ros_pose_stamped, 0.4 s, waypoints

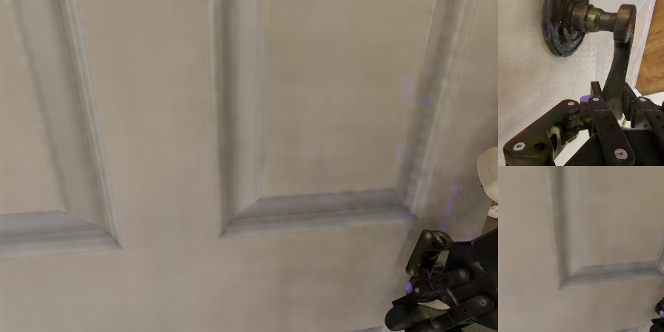R 410 244 122, 53 -6 -85, -68 58 -46, 22. Camera 406 538 382, 63 -71 -32, -74 -67 0
pose: {position: {x: 0.4096, y: 0.2441, z: 0.1220}, orientation: {x: -0.435, y: 0.857, z: -0.151, w: 0.230}}
gripper: {position: 0.0221}

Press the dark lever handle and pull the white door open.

pose: {position: {x: 0.3924, y: 0.2481, z: 0.1408}, orientation: {x: -0.437, y: 0.858, z: -0.151, w: 0.226}}
gripper: {position: 0.0580}
